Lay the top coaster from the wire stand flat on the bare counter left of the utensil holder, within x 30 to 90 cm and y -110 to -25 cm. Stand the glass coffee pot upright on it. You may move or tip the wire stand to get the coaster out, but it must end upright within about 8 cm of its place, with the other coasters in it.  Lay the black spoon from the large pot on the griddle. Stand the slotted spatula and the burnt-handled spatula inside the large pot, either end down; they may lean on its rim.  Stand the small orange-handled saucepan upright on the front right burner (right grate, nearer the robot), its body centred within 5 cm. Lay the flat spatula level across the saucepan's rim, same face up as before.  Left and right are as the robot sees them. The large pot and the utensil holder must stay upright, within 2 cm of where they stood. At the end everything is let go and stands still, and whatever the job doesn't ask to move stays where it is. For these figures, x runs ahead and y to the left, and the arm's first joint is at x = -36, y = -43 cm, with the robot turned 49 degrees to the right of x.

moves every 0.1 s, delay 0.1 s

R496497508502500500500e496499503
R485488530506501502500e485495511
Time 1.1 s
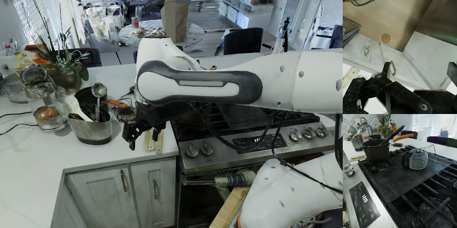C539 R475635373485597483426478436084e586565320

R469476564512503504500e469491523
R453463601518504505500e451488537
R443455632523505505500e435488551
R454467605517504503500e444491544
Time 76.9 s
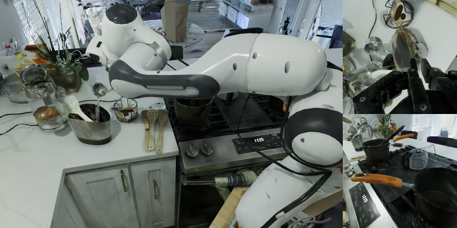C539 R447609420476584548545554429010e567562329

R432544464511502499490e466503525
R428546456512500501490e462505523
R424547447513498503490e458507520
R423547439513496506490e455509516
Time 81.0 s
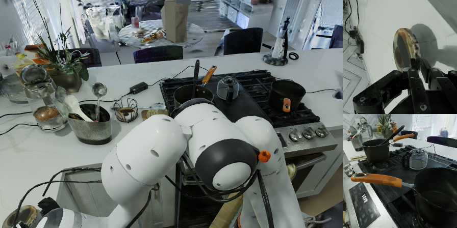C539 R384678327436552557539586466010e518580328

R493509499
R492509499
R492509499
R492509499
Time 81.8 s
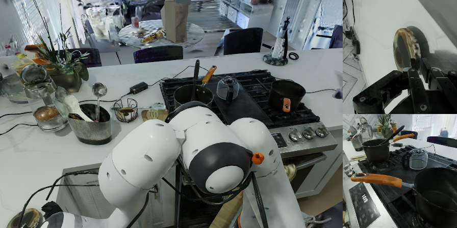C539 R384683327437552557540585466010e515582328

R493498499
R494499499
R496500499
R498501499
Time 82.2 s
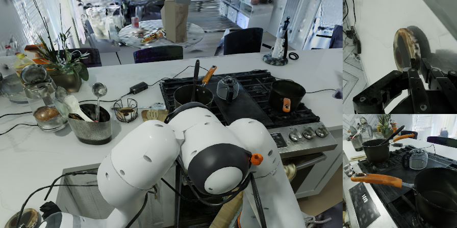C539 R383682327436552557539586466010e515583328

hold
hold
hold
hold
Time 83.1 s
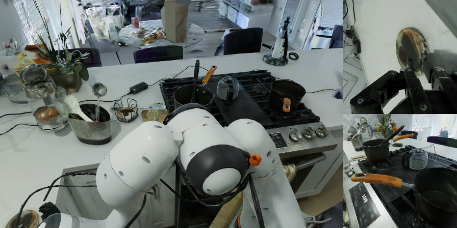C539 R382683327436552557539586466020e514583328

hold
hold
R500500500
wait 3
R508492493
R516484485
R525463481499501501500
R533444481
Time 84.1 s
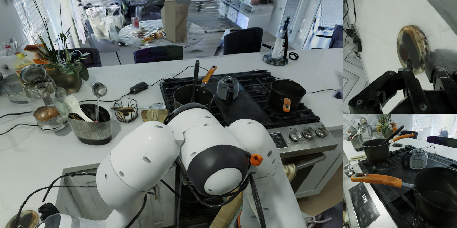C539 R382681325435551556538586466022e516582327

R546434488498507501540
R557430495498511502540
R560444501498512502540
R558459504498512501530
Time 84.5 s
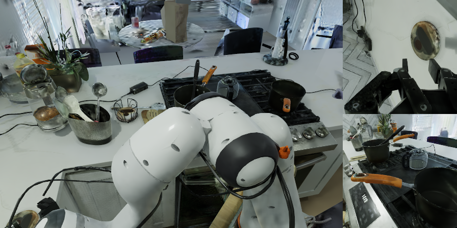C539 R390663320435551557533586460038e526574327

R545479506499509500521
R532492507500506499512
R522501506500504498500
R516504505500504498500
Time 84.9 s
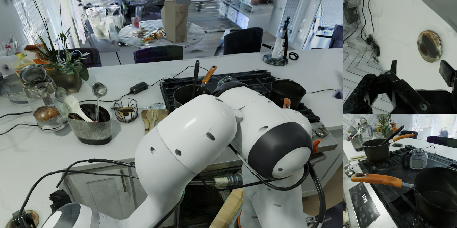C539 R399654320437550560529586458064e536569327

R513504504500504498500
R512502504500504498500
R510501502500503499500
R507499500
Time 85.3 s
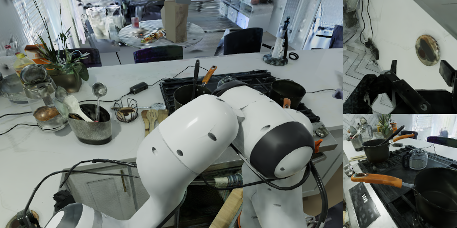C539 R401655321440551561529585457064e537569327

R505499500
R502499500
hold
hold
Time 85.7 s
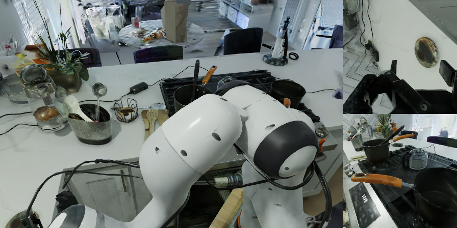C539 R403655321440551562528586457064e538568327

hold
hold
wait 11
R499500510499502500500e499500502
R502499538497508499500e501499506
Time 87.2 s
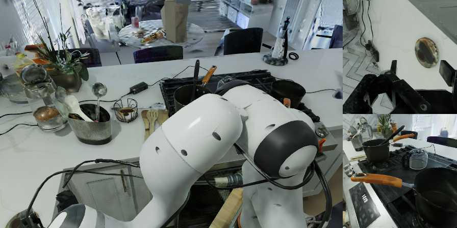C539 R403655322440551562528586457064e538568327

R508498580494518498500e503498513
R519494628491528498500e507496521
R517491606493522499500e508496517
R532487631491528499500e513495521
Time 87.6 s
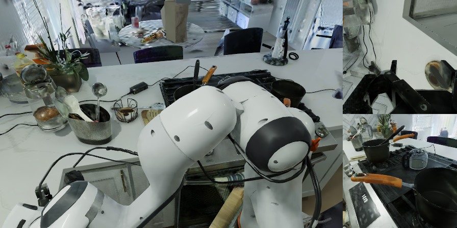C539 R405656345454556569520582447064e538568331

R556486652486535501500e519493523
R548488618488528501500e517494517
R572483645486535504500e523493520
R552487592490523503500e517495511
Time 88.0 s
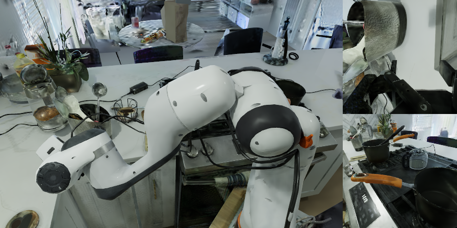C539 R415654384476563574501576436064e541567337

R584485619486532507500e524494514
R562488582489522506500e519496509
R600483613486533510500e527494512
R575486579490523508500e521496507
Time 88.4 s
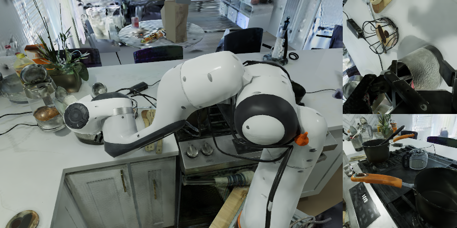C539 R438651423499572569472566431064e547565343

R614482600487534513500e529495508
R582485567491523511500e522496504
R621480583489533517500e530495503
R586484555493522513500e522497501
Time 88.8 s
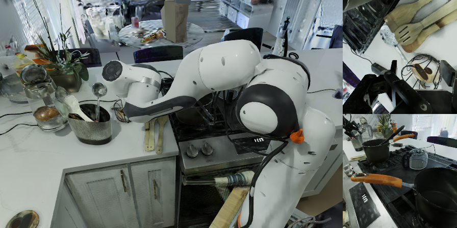C539 R465648450512580560446555436064e553564346

R625479565492531518500e529496498
R656474565493538523500e534496494
R624479548495530519500e527497494
R642474542498532522500e529497490
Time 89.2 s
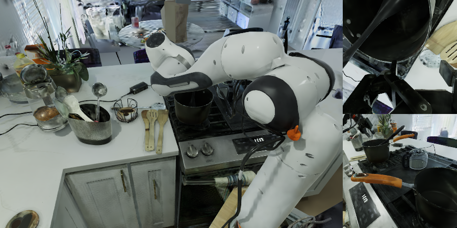C539 R507642474517588545416536460064e561563347

R642473528501532523500e527497485
R602480516501523518500e520498488
R609478510503523517500e519499486
R599480503504522517500e517499485
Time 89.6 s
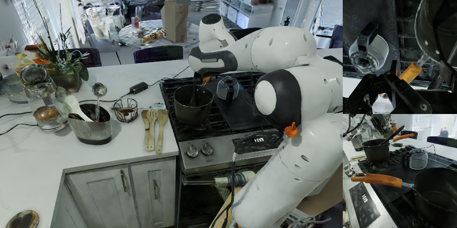C539 R548635485512592538402517491064e569563344

R592482499505521516500e515499486
R572485498505515512500e512500488
R539490498503507507500e507500491
R511495499502501504500
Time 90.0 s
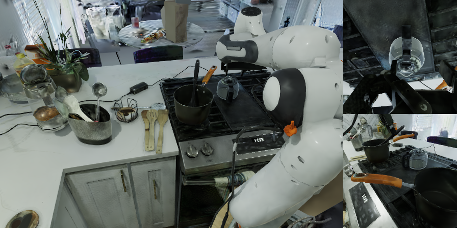C539 R574631486508592539401503512064e573562341

R497499501
R495500501
R496500501
R496500501
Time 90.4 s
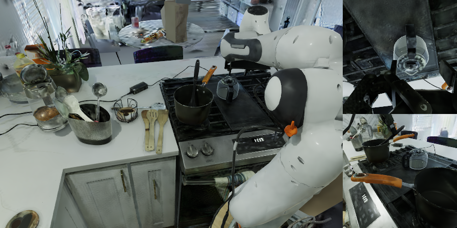C539 R578630486507592539401500516064e574562341

R497500501
hold
hold
hold
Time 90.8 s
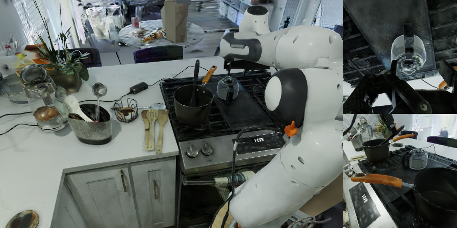C539 R577630486505592540401500513064e574562341

hold
hold
hold
hold
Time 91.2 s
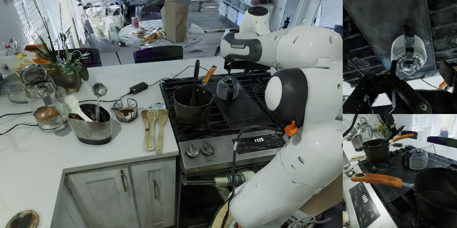C539 R577630486505592540401500513064e574562341

hold
hold
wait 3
R501510507497499500487
R503520513494498500487
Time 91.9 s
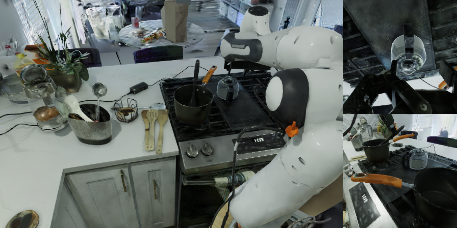C539 R577630486505591540401500513064e574562340

R505530520492498500490
R507537527490498500500
R508539532489497499500
R508539535488497499500
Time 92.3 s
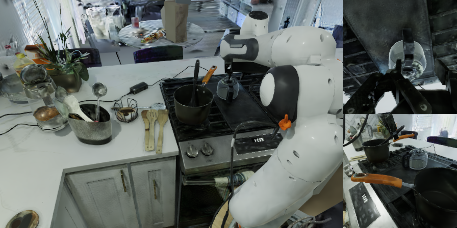C539 R577636488502593536401498511051e573563345

R508539534488497499500
R508538533488497499500
R507527526490498498500
R507524522492499498500
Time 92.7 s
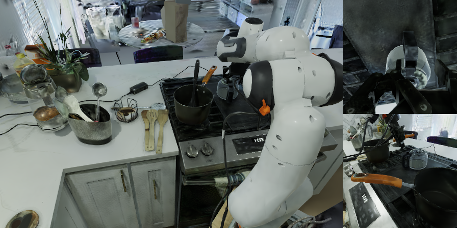C539 R578649496500596527400498507051e567566359

R507522518493499499500
R507521514495499499500
R507521512495500499500
R506516509496500499500
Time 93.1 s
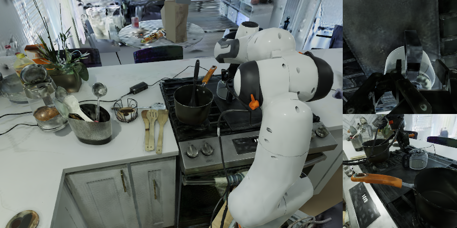C539 R578655499501597523400499506051e565569367

R505514509
R504513509
R504513509
R504511509
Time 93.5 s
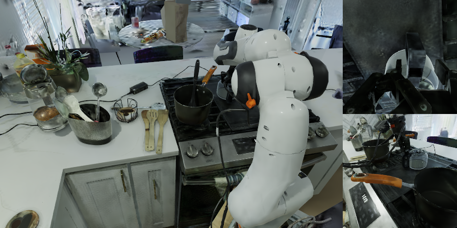C539 R579658500501598522400500506051e564570369

R505511510
R505512511
R505513511
R504513511
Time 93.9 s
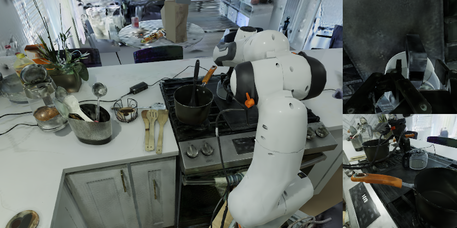C539 R579661500501598521400500506051e564570370

R504511510
R504508509
R504506509
R503504509
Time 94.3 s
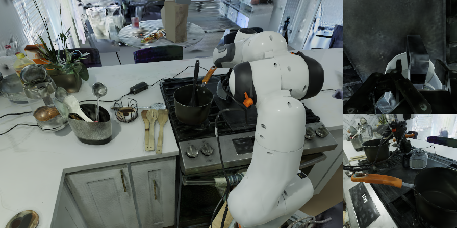C539 R579663501501598521400500506051e563571371

R503504508
R502503506
R500502504500500500460
R499500502500500500460
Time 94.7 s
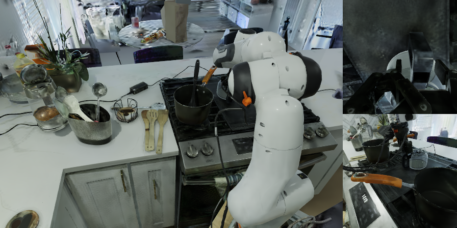C539 R580664503502598521400500506050e563572373

R499499500500500500460
R499498499500500500461
R500499498500500500471
R500499498500500500473
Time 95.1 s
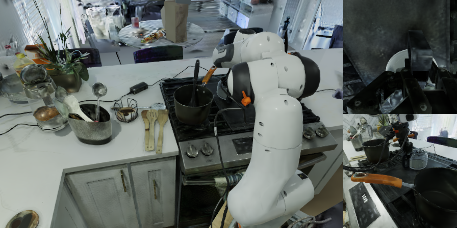C539 R580664503502598521400500506027e563572374

R500499498500500500473
R500499498500500500473
R500499498
R500499498
R500499498
R500499498
R500499498
R500499498
R500499498
R500499498
R500499498
R500499498
R500499498
R500499498
R500499498
R500499498
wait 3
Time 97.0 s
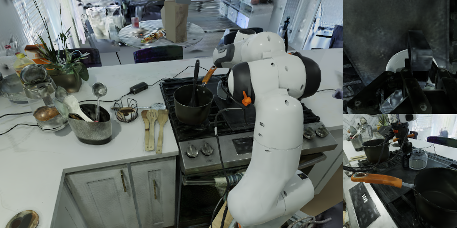C539 R580664503501598521400500506027e563572373

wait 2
R498491494
R497483487
R493468474500498500490
R489456462499498500490
R485446451499498501490
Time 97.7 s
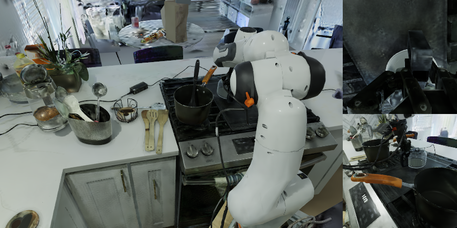C539 R580661501502598521400501504027e564571371

R482441445499498501490
R481439442499498501490
R480440441500497501490
R478442442500497501490
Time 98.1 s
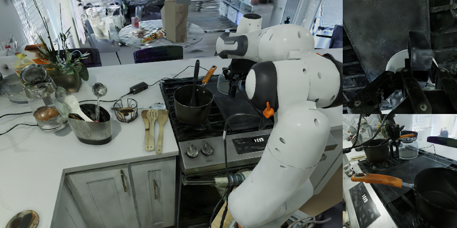C539 R576645488501598520400501500027e568565356

R477443444500497501490
R475444445500498501490
R475444446500498500490
R475445449500498500490
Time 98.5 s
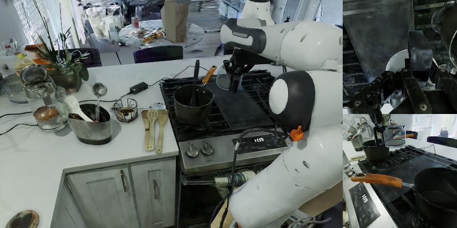C539 R571626470499598520400500494027e575562336

R476445450500497500490
R480454459
R484462468500499499490
R490476482
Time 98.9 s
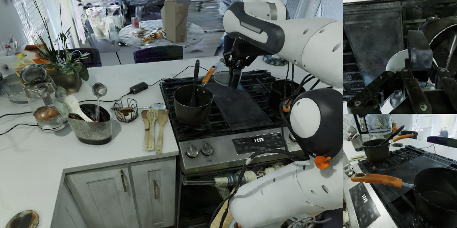C539 R564611455497598521401499489027e580563324

R494487494
R496494501
R498498504499503499490
R498498505499503499490
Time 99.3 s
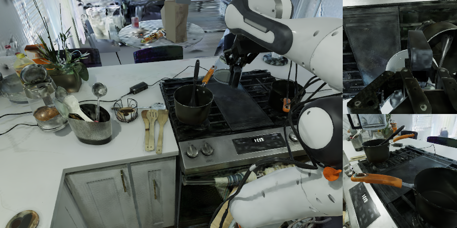C539 R563606451497598521401499488027e581564320

R497498505
R498497505
R498497505
R499497505
